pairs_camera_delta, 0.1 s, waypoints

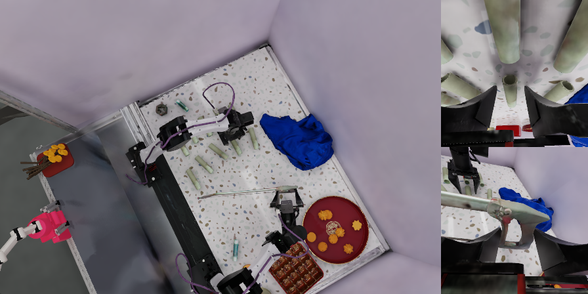R 274 179 1246, -4 -96 27, 94 -12 -31, 69. L 57 -35 1439, -2 17 99, 88 -46 10, 58. Camera 1434, 0 -16 -99

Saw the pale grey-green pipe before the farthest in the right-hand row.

R: position x=+0 y=+0 z=-1 rotation rx=-0.5 ry=-0.1 rz=-0.4 grip=-39 | L: position x=+1 y=-6 z=-36 rotation rx=+0.3 ry=+0.2 rz=+0.3 grip=+1
